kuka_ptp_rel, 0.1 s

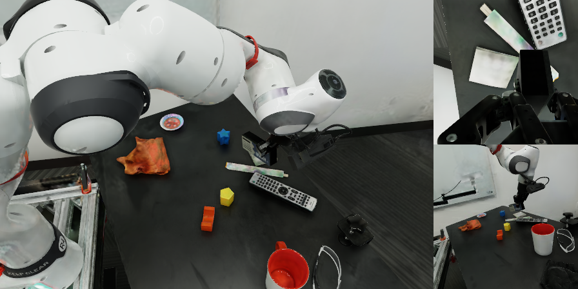R joints -11 34 24 -102 10 127 -109, 606 187 113, -16 35 -92, -93 -38 2, 29. Camera 342 -359 784, 14 66 -74, 98 -20 0

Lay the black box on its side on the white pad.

PTP_REL {A1 -0.18, A2 3.66, A3 0.77, A4 3.77, A5 0.91, A6 -1.70, A7 -1.03}
GRIP(0.0)
